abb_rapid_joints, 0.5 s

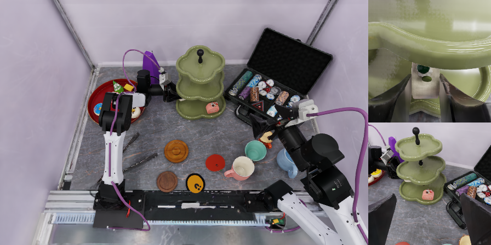R joints 30 26 52 -24 8 3, 200 -214 378, 93 37 4, 37 -93 -4, 87. L joints -9 139 88 31 73 20, 502 62 68, 12 -99 -9, -99 -12 0, 32. Camera -163 5 954, 49 4 -87, 2 -100 -3
T_ROB_R: MoveAbsJ [29.7,25.5,51.9,-23.8,8.3,2.5], vmax, fine, tool0;
T_ROB_R: g_MoveTo 87.0;
T_ROB_L: MoveAbsJ [-9.5,139.0,87.8,31.2,73.0,19.5], vmax, fine, tool0;
T_ROB_L: g_MoveTo 31.9;

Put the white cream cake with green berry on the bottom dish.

T_ROB_L: MoveAbsJ [-10.3,140.9,87.9,34.0,70.5,18.6], vmax, fine, tool0;
T_ROB_L: g_MoveTo 18.6;
